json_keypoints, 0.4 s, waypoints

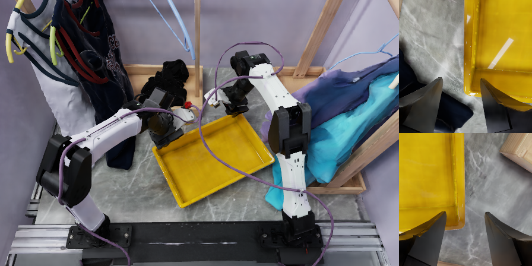R 443 -127 106, -8 43 -90, 87 46 15, 55. L 320 116 107, 31 -29 -90, -88 -46 -16, 53. Camera -181 -4 963, 52 -1 -86, 0 -100 1
{"right": {"points": [452.2, -178.5, 213.4, 410.5, -143.9, 100.0, 475.8, -109.3, 111.2]}, "left": {"points": [281.9, 150.8, 215.7, 287.5, 99.7, 101.3, 351.5, 133.0, 112.9]}}

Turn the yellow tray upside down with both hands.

{"right": {"points": [471.9, -170.6, 151.7, 416.3, -143.9, 42.2, 481.3, -108.1, 43.1]}, "left": {"points": [295.8, 157.8, 153.1, 284.9, 97.6, 43.5, 349.4, 132.7, 42.5]}}
